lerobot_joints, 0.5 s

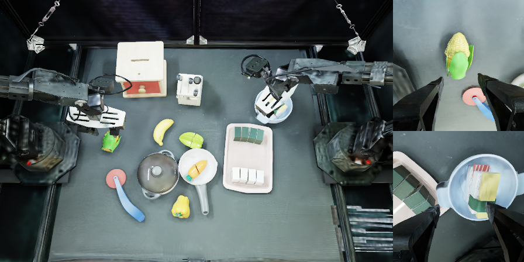R joints -24 -13 39 -7 57 25, 127 -223 103, 14 4 -99, 71 -70 7, 59. L joints 11 -22 51 1 59 -74, 39 270 86, 1 0 -100, -11 -99 0, 46. Camera -303 7 900, 40 -1 -92, 0 -100 1
{"right_j1.pos": -23.6, "right_j2.pos": -12.6, "right_j3.pos": 39.4, "right_j4.pos": -7.0, "right_j5.pos": 57.2, "right_j6.pos": 25.1, "right_grip.pos": 99, "left_j1.pos": 10.8, "left_j2.pos": -21.7, "left_j3.pos": 51.2, "left_j4.pos": 1.0, "left_j5.pos": 59.2, "left_j6.pos": -73.6, "left_grip.pos": 78}

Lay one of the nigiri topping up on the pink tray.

{"right_j1.pos": -36.1, "right_j2.pos": -11.9, "right_j3.pos": 36.0, "right_j4.pos": 0.4, "right_j5.pos": 65.7, "right_j6.pos": 16.8, "right_grip.pos": 99, "left_j1.pos": 10.8, "left_j2.pos": -21.7, "left_j3.pos": 51.2, "left_j4.pos": 1.0, "left_j5.pos": 59.2, "left_j6.pos": -73.6, "left_grip.pos": 78}
